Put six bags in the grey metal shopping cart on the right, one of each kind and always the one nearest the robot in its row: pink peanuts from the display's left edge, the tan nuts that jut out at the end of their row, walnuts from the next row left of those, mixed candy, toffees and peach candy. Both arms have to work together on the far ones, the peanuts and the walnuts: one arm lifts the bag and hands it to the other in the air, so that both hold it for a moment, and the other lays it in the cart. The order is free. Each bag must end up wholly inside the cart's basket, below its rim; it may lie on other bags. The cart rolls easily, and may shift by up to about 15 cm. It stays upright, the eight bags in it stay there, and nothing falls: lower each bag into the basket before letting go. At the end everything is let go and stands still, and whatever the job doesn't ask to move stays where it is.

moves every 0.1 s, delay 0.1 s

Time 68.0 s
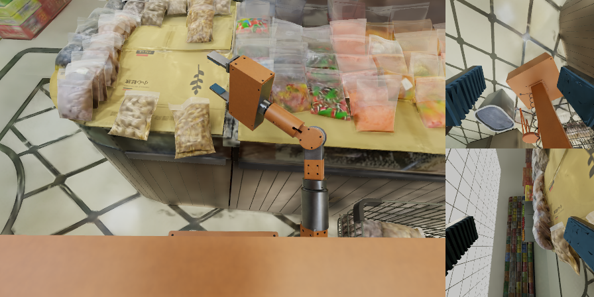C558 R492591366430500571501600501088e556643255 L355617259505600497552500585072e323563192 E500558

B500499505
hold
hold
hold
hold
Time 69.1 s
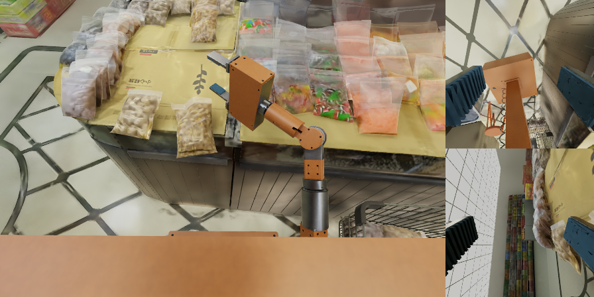C558 R492591366430500571501600501088e556643255 L359622264520597514513484598072e332576182 E500558

L531520537512459468500e552574482
L536514545511464464500e554576496
L537506549511469464500e555572507
L535500546509476467500e550562514
L530496539507484473500e539547518
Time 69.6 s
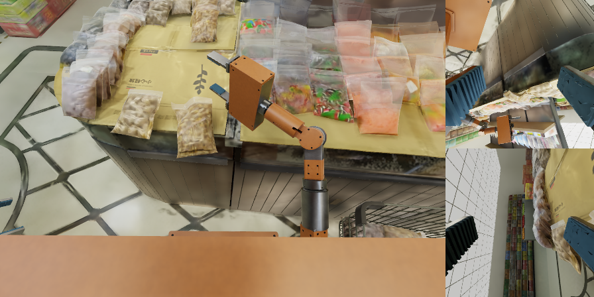C558 R492591366430500571501600501088e556643255 L377629286550567555437484576072e357610176 E500558

L519496524504492484500e524528513
L507498509502497494500e509511505
L501499502
hold
hold
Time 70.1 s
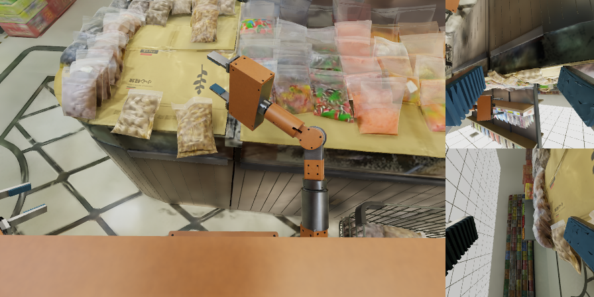C558 R492591366430500571501600501088e556643255 L384628295555553564427495568072e369623181 E500558

hold
L501502502499498498500e502502500
L505506509499494491500e510506499
L511510517498488483500e522511499
L516514523496483476500e532516499
L521516529496480469500e540519501
L525518534495478463500e548520503
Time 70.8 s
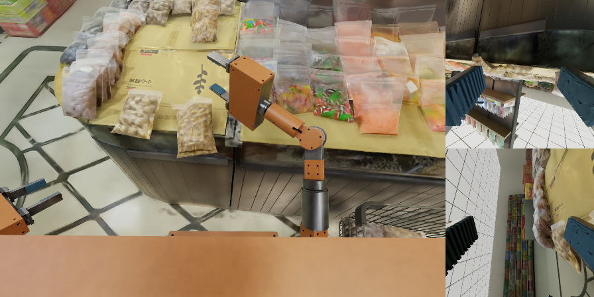C558 R492591366430500571501600501088e556643255 L389632304554539574416521550073e379627181 E500558

L531518537494478459500e553520506
L535516538494479458500e558518509
L541512539494480457500e560516512
L541507539495482457500e558512514
L541502535496485459500e556508516
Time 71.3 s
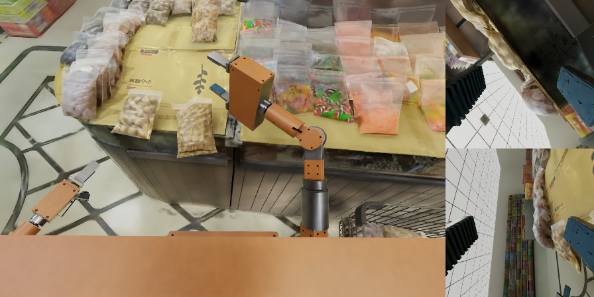C558 R492590366430500571501600501088e556643255 L406640324538512592446583512073e407636184 E500558

L539498532496487464500e550505516
L534494527498490470500e541502514
L525494520499493478500e530501511
L516496511499496487500e518500507
L506498504500499495500e507500503
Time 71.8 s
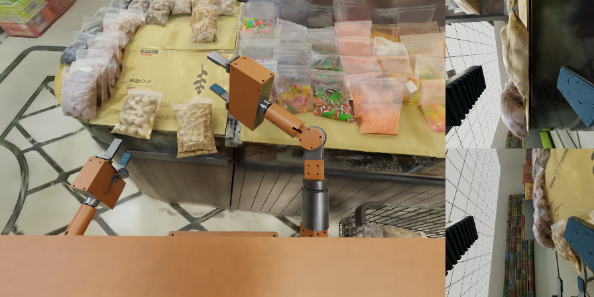C558 R492590366430500571501600501088e556643255 L423639339523500597497600500073e428638191 E500558

hold
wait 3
L502500506
L503500511
L503500513
L503500514
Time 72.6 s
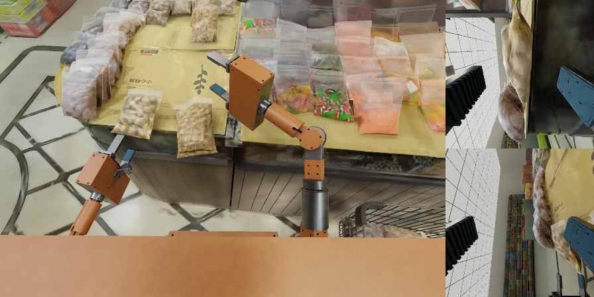C558 R492590366430500571501600501088e556643255 L424639342522500598500600500073e430640194 E500558

L504500514
L504500513
L503500513
L503500514
L504499514
